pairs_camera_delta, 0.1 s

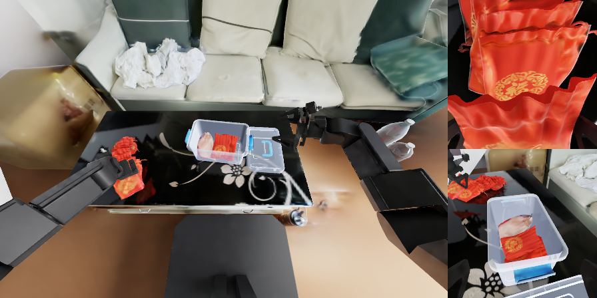R 195 -78 514, -90 -12 41, 33 -82 48, 99. L -439 118 625, -24 34 91, 83 -42 37, 90. Base. Camera 696, -1 -50 -86

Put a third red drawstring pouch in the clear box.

R: position x=+0 y=+0 z=+0 rotation rx=+0.0 ry=+0.0 rz=+0.1 | L: position x=+21 y=-18 z=-5 rotation rx=+0.6 ry=+1.3 rz=+1.6 grip=-4 | base forward=+0 left=+0 turn_left=+0.0
